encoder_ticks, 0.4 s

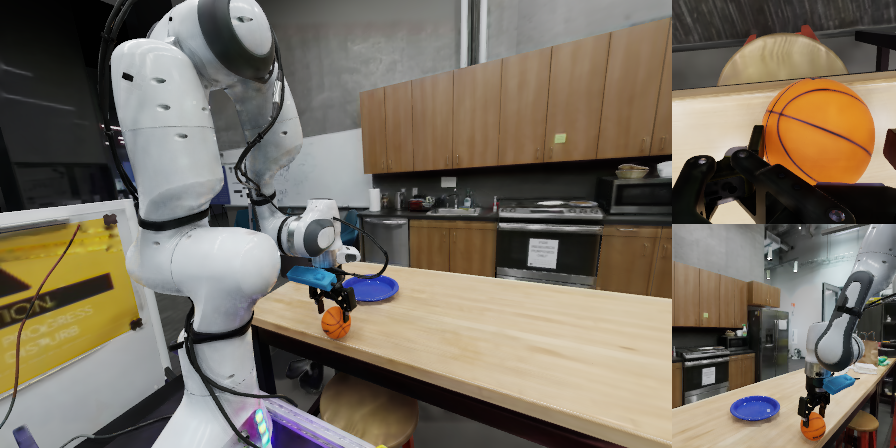R joints 9 -5 -13 -167 -3 165 8, 342 -18 58, 1 1 -100, 16 99 1, 88. Camera -245 -382 477, 85 48 -21, 47 -88 -9
2146,1992,1898,145,2009,3928,2137,88

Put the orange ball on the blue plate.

2157,2060,1897,168,2053,3965,2088,88
